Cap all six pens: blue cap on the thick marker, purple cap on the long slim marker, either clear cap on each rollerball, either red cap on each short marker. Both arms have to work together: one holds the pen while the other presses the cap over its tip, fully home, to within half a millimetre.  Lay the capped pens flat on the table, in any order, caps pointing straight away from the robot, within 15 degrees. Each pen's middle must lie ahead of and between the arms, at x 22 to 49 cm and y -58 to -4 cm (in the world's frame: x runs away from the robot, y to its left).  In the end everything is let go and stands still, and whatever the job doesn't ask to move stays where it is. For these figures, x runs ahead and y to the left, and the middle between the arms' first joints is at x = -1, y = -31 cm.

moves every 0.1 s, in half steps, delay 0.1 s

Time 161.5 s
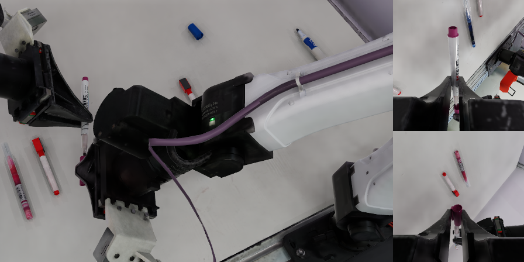C559 R462654321433573490427432489013 L457649350565572525573432507009

R501506494
R502506496
R501506498
R501504498
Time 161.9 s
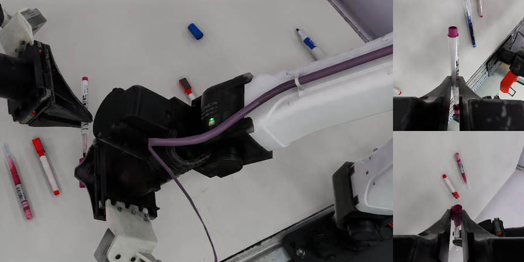C559 R462654321433573488427432488013 L457649350564572525573432507009

R502504501
R502504501
hold
hold
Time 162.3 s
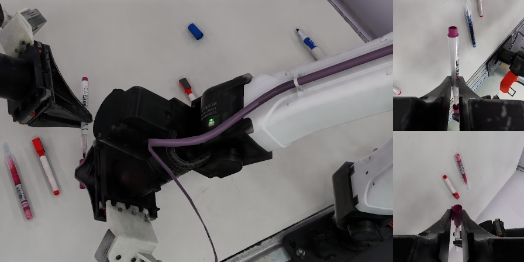C559 R462655321433574488427432488013 L457649350564572525573432507009

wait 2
R499500506
R501498512
R499498515
R498498517
R499498511
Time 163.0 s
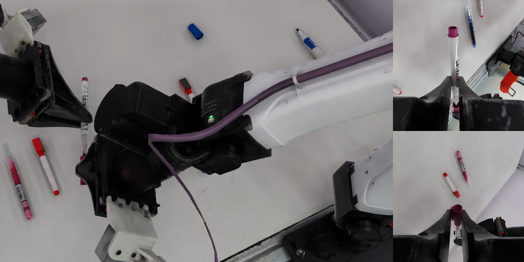C559 R462655322433573489428432489013 L457649350564573525573433507009

R500500504
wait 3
R498500508
R497502519 L498500499
R497500528 L500500500
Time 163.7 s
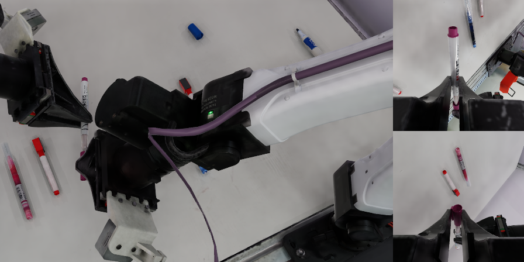C559 R462655324433573489428432488013 L456649350564573525574433508009

R495500531
R497500528
R497500528
R498494539505506498490 L507500481493504496491
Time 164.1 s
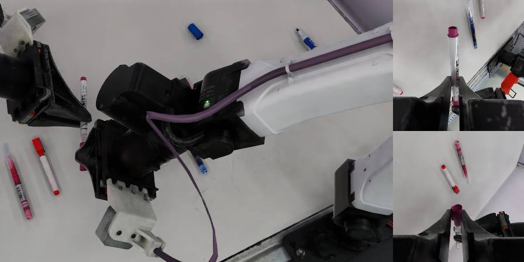C559 R461655328432572488428431488013 L456650350563573526574433508009

R498490544507512499490 L513504466487506495491
R500484552513518500490 L519506447477508493491
R498478573519526503490 L522508426467508490491
R500472588522530505490 L528508411462510487491
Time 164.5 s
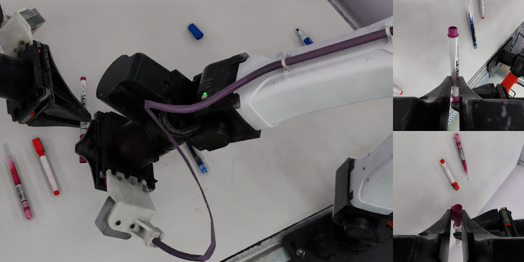C559 R461655330432572488429431488013 L456650350563573525574433508009

R501468604525536508490 L531510397455512483491
R501466606527538509490 L533508393453512482491
R502464609526540511490 L533508389452512480491
R501462606527540514490 L534506391452512480491
R502462605526540516490 L534506391451512477491
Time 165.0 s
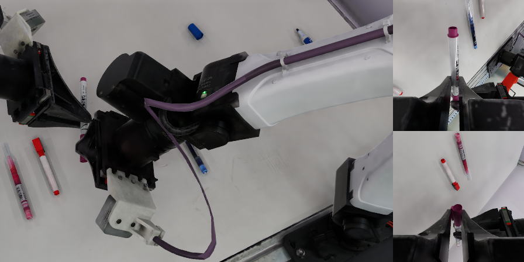C559 R461656331432572488429431488013 L456650350564573525573433508009

R501460606528540516490 L533504393453512478491
R503460607528540516490 L533504393454512476491
R502468580520532513490 L527502417465510480491
R501474559514524512490 L520500439472508484491
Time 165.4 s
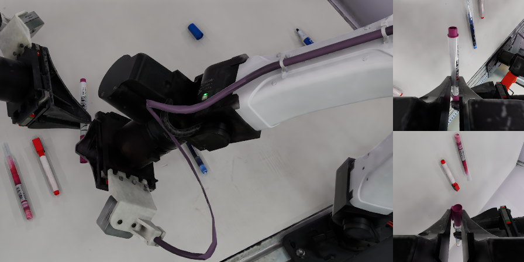C559 R460656331431571487429430488013 L456651350565571526572431508009

R500474556515522510490 L520498440474508484491
R501478541512518508490 L516496456481506488491
R501482530508514506490 L512496468488506489491
R502486519504510505490 L510494476491504491491
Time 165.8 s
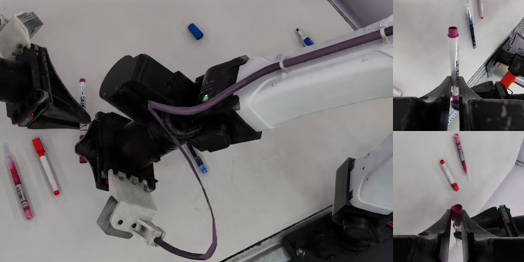C559 R460656331431571487430429488013 L456651350565571526572431508009

R503488513503508504490 L508494484493504492491
R503488513503508504490 L508494484495504493491
R504490506503506504490 L505492489496502494491
R504490502501504503490 L503492495499502493491
R504492497499502502490 L503492499501502494491
R505492496 L504492502501502494491
R505492491 L505492503501504494491
R506492488 L505492507501504494491
R506492488 L505492512501504494491
R507492490 L503492511501502494491
R506492488 L503492508
R505494487 L503492508
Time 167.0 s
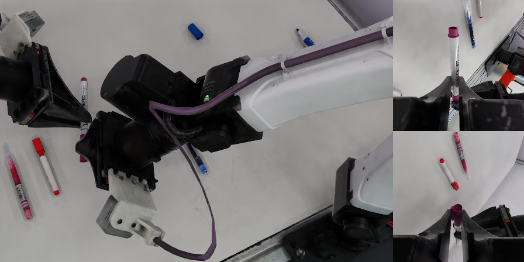C559 R460656331430571488430429489013 L456650350566571525571430508009

R505492487 L503492508
R505494487 L503492508
R506494488 L503492508
R505494487 L501494507
R504498488 L498496508
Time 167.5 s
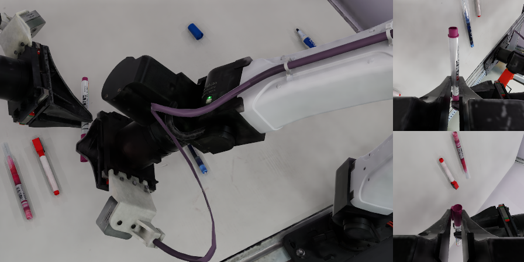C559 R461655331430570489431429490013 L457650350568569524570429507009

R501500489 L495500509
R500502491 L495502509
R500502491 L495502509
R500502491 L495500509
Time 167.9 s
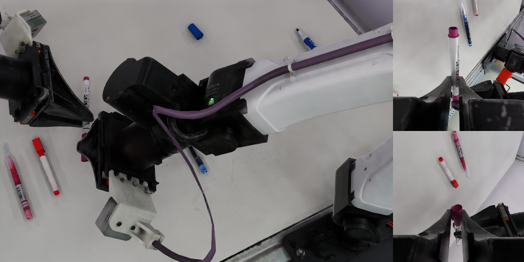C559 R461655331429570490431429490013 L457650350569569523569428507009

R500502491 L495500509
R499502493 L495500509
R499502493 L495500509
R499500493 L495500509
R499500493 L495500509
R499502493 L495500509
R499500493 L495500509
R499500493 L495500509
R499500493 L495500509
R499500493 L496500507
R499500493 L496500507
R501500494 L496500507
R501502498500500500490 L490494506504500502527
R501502503 L485488503504500502527
L476480499504500502524
R501498530504510500490 L477482470494506499500
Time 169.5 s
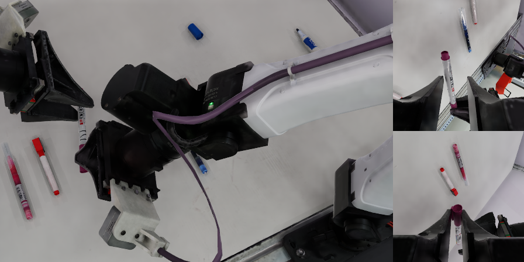C559 R461655326431570484431429488013 L454647355567568530570429507034

R503498551504526500490 L483484446487510500500
R503496560501538498490 L484476435487514500500
R507496569495552497490 L490478432488520501500
R512494578491564495490 L498480429489524503500
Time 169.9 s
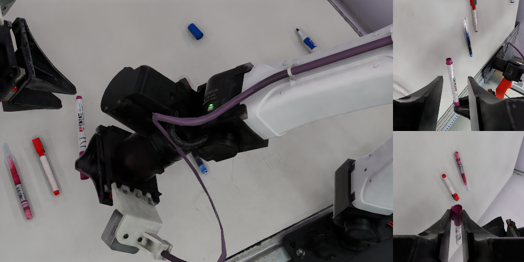C559 R462656324432571481430430490013 L448645357565568533570429508035

R517490585489574495490 L506480431493528505500
R521482590489578495490 L510482429495530506500
R529472592488580496490 L506486427494532508500
R533460593489582499490 L503490425495532511500
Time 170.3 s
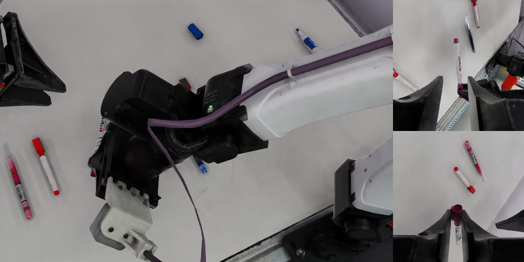C559 R465659326434574488425435511013 L446642356564569532573432502035

R544452594489582499490 L501490424496534512500
R552450596489584499490 L502494422496534512500
R562450597489584499490 L504496419494534512500
R570454599490584497490 L504494419495536513500
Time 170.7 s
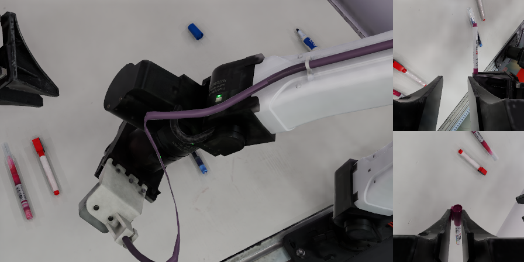C559 R471656329436577496427441535013 L444641354562572530577437492035

R577454603490584497490 L506494418496536512500
R580454602491584495490 L508494414498536512500
R581456600491584495490 L510498411498536512500
R581456596491582495490 L514496408498536512500
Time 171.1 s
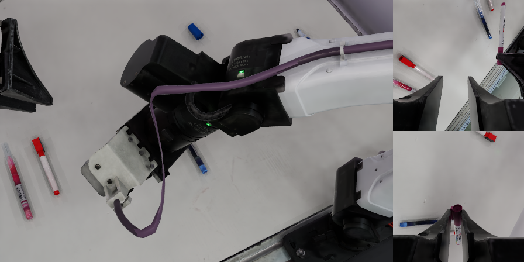C559 R480653335440580505437450559013 L442641352560576527580443483035

R579460595490582493490 L516500403496536512500
R578462594490580493490 L516510398494536512500
R571464593492580494490 L519518393491536513500
R566470590493578492490 L522522392491538513500
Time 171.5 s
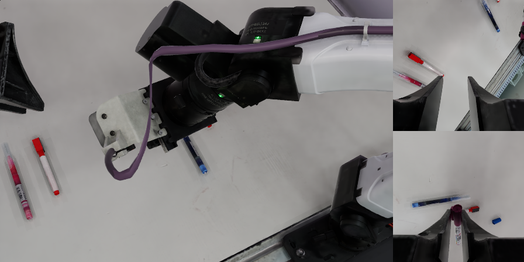C559 R489649341447584511453460579013 L440640349556578528582451472035

R558476588493578492490 L524522393491538513500
R549480588492578489490 L522522397492538512500
R537488589490578488490 L522522397494538512500
R531494588491578486490 L521524398494538512500
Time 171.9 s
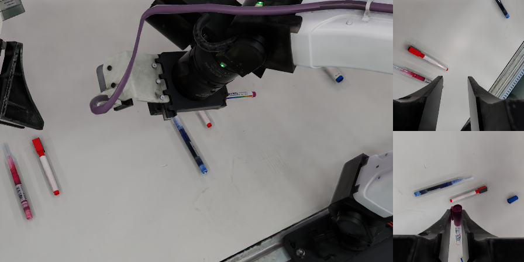C559 R493647346453587514474471592013 L441642344553581525583458463035

R520498587493576487490 L520524400495538513500
R514502586493576487490 L520522405496538512500
R505506586496576487490 L519524406498538512500
R498508587496578487490 L519526406498536512500
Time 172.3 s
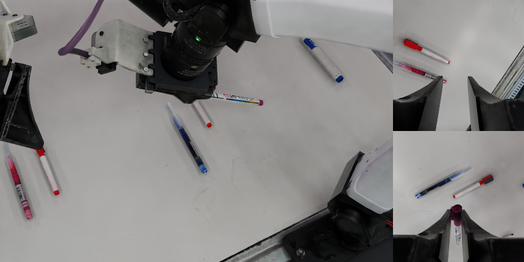C559 R492649351463592513496484599013 L442644338549584523581465453035

R490512585496578487490 L519526406497538514500
R484516584496578487490 L518526408497538514500
R479520584497578485490 L517526410497538514500
R478524581497578485490 L515530409495536513500
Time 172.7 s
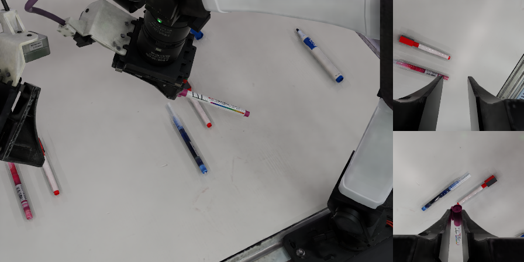C559 R485652356471595511520495598013 L443646333546586523578474444035

R478526578496576482490 L514530408495536513500
R478528577496576482490 L515530411495536513500
R479528575496576482490 L514530413494538515500
R484532570494576481490 L514530413494538515500
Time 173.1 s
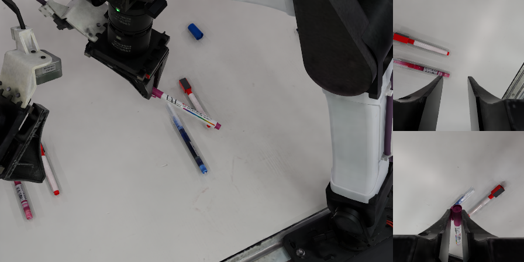C559 R475657360479598507544503590013 L444649329542588523574482436035

R490532567494576481490 L512530412494538515500
R494534564492574480490 L510532411494536515500
R501534559492572480490 L507532412496536516500
R506534555490572479490 L508532414495536518500
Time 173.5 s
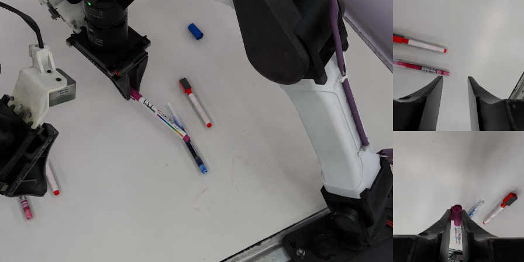C559 R467662364486599502566508575013 L445651325538589524569490428035

R514534552494564481490 L506532413495536518500
R518536552496556482490 L507532416494538517500
R525538551504542484490 L505534417492536516500
R527536552507532486490 L503532420490532515500
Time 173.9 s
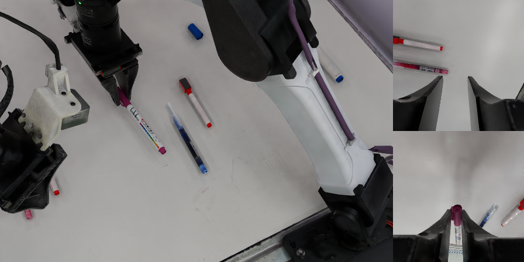C559 R464667364491599495581511558013 L447652322534590526562499422035

R528536555513524489490 L502532422488530514500
R530532556514520489490 L500528426487526511500
R532538557515518488490 L500528426487526511500
R532538557514516487490 L500528426487526511500
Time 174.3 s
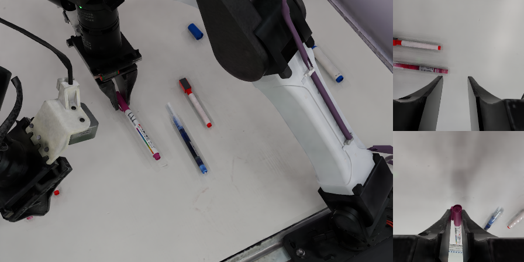C559 R463670364491599494584511554013 L447653320532591527557504418035

R531538559515516488490 L502530422487526511500
R532540557515516488490 L500530421486528511500
R534542556514516487490 L500532421486528513500
R533536558514516487490 L498528425486526511500
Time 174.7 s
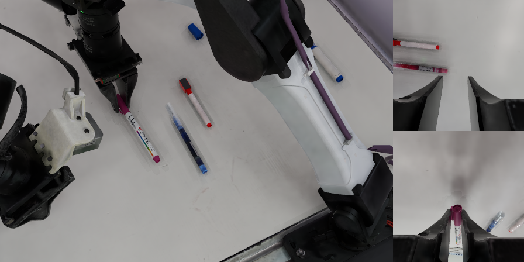C559 R463672364491599494584511553013 L448654319530591528554508416035

R532530557515516488490 L499528428484522510500
R533528558515516488490 L497526431483520507500
R534524556514516487490 L497526431481518506500
R534522556514516487490 L498526429481518506500
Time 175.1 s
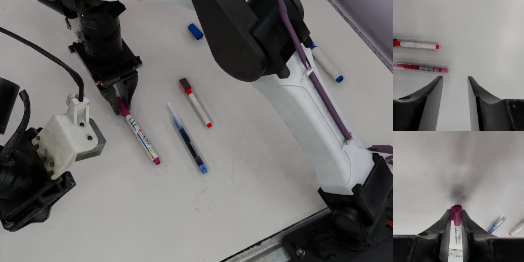C559 R463673364491599494584511553013 L448654318529591529552511415035

R533522558514516487490 L498526429481518506500
R532520552513514489490 L497524436481516506500
R523512543514510489490 L497516449482512504500
R513504527513504493490 L497512462485508503500
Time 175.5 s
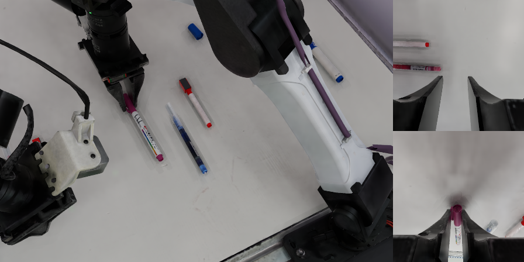C559 R466676369493600495587509548013 L448656313529592525547509412035

R504498513510500494490 L499508472488504501500
R501498507506498496490 L500506482491502500500
R499496502 L501502489494500499500
R498496499 L504500497
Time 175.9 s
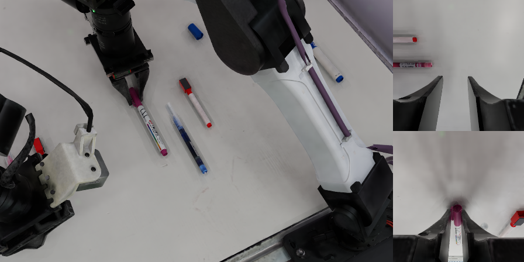C559 R468677372496600499588504547013 L447658309528594519544506410035

R496496498
R495496497 L503498504
R495496497 L502498505
R497498496 L502498505
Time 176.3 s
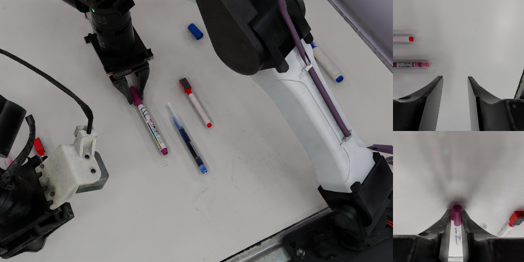C559 R468676373496600500588503547013 L448658309528594518544504410035

R499500493 L502498505
R501502494 L502498505
R501502494 L502498505
R503500495 L502498505
R502500496 L502498505
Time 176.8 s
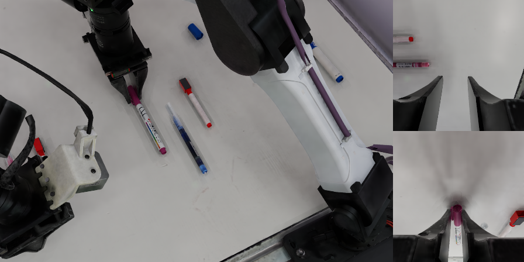C559 R467676372496600501588503547013 L448658309528594518544504410035

R502502496 L502498505
R501498498499500502522 L502498505
R501496498499500502522 L502498505
R501472498499500502520 L502498505
R502448496 L500500504
R503418504504498505500
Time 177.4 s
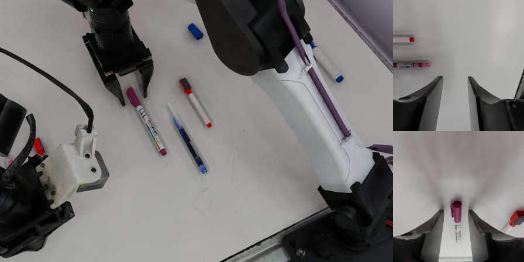C559 R468676372496600500588503547034 L448658309528594518544504410035

R504398509510496507500
R525408531515492510500
R541412552522490514500
R550420569525490517500
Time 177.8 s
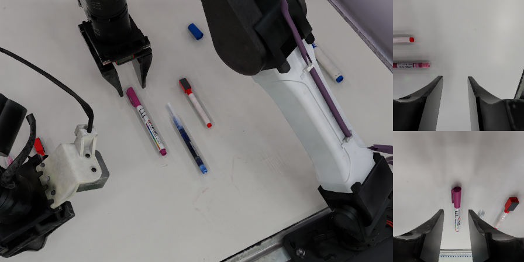C559 R468668373495600501587504549034 L448658309528594518544504410035

R562440584524494515500
R566462595524494515500
R563478596523494512500
R560486594523492512500
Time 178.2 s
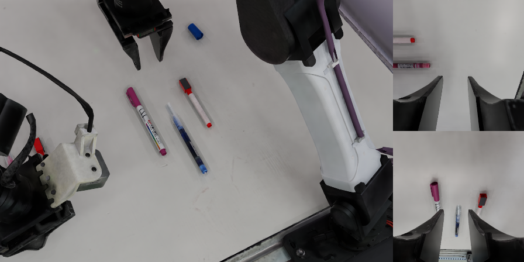C559 R476662382490599507585505552034 L448658309528594519544504410035

R556482596525490513500
R554478595526490516500
R553478595528490516500
R547478587526490516500
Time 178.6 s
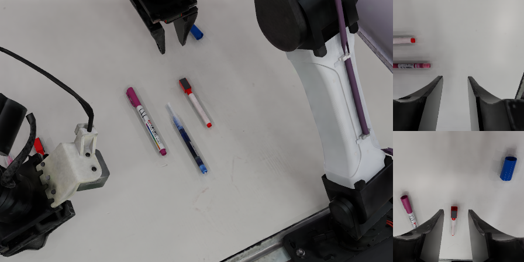C559 R485664393488599511584504554034 L448658309528594519544505410035

R538480576526490516500
R529478567524490515500
R520478553522492514500
R513478545521492515500
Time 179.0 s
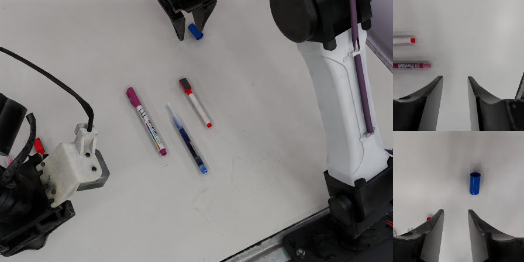C559 R492666402485597517582503557034 L448658309528594519544505410035

R509480539521494515500
R508482533520494515500
R507480535520496515500
R504478536521496515500
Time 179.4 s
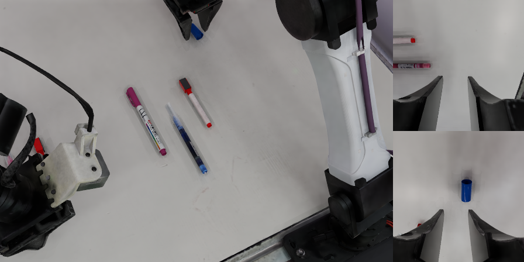C559 R494669405483597519580502560034 L448658309528594519544505410035

R507478535521498515500
R505476534521498515500
R503470533520498515500
R501466530518498514500
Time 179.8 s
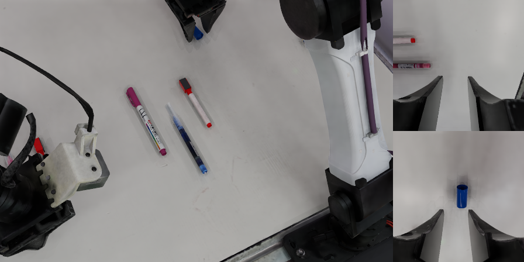C559 R495671406481596521579502561034 L448658309528594519544505410035

R500462527516500513500
R500462522514500512500
R501464521512500511500
R502464519512500511500
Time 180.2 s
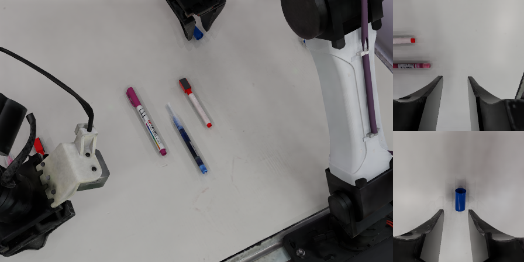C559 R494671407479595523579502561034 L448658309528594519544505410035

R502466519511502510500
R500476513508502506500
R498492508
R497506501
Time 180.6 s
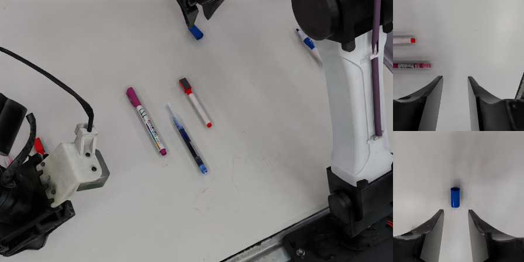C559 R495666410475593528579502561034 L448658309528594519544505410035

R497510496
R499508497
R499508497
R499508497
R499508497
R499508497
R501508498
R501508498
R503508499
R503524495
R505538491
R505540491
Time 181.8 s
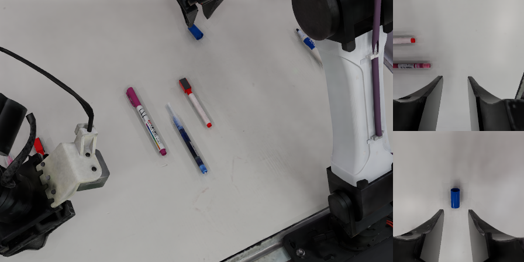C559 R495666410475593528579503561034 L448658309528594519544505410035

R504544493
R500536500
R498532504
R498526504
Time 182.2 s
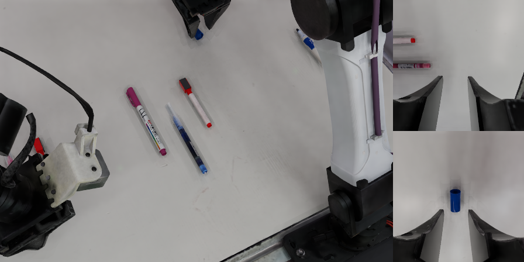C559 R496672408476593527579503561034 L448658309528594519544505410035

R498524504
R499524502
R502524501
R503526499
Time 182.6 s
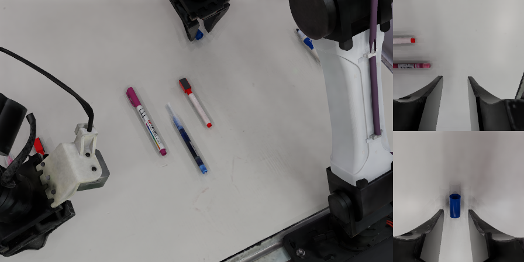C559 R495674409475593528579503561034 L448658309528594519544505410035

R500526500
R500520500
R500516500
R502514501
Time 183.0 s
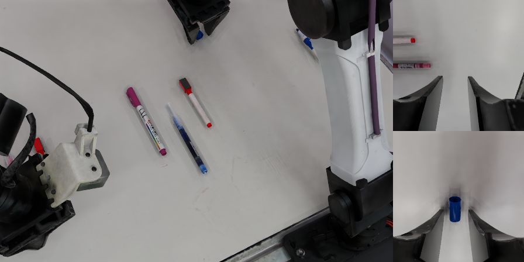C559 R496676409476593528579503561034 L448658309528594519544505410035

R501514498
R500514500
R501514498
R500514500
R500514500
R500514500
R502514501
R502514501
R503514499
R502514496
R503514495
